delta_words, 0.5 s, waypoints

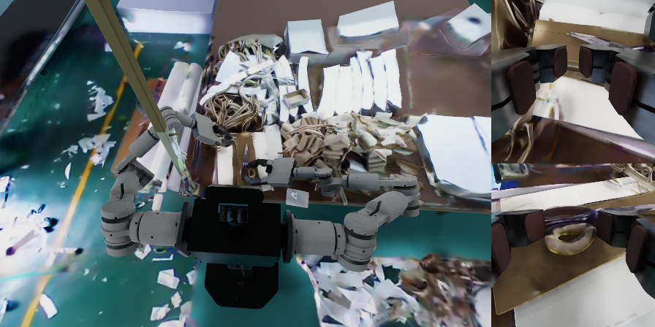R 13 1330 645, -80 54 27, 32 0 95, 58. L -90 1270 820, 61 77 16, 25 1 -97, 25. Camera 1393, 0 88 47, 100 0 0

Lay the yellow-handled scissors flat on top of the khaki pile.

R right 2 down 4 away 7 cw 2 tipright 1 close 2 L right 3 up 2 tipaway 0 open 1
